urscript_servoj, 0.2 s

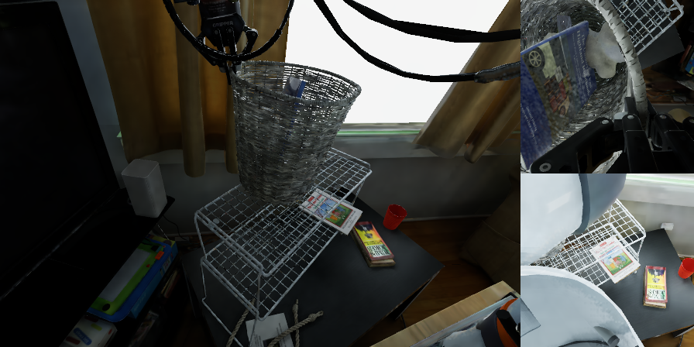R joints 23 22 12 -72 -11 86 51, 556 312 699, -5 -17 -98, 29 94 -18, 10. Camera 22 457 869, 73 -31 -61, -35 -94 6
servoj([0.4010, 0.3802, 0.2129, -1.2629, -0.1949, 1.5045, 0.8950])
rq_move(226)

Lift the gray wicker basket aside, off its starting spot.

servoj([0.4692, 0.4607, 0.2248, -1.1507, -0.1914, 1.4533, 1.0124])
rq_move(254)
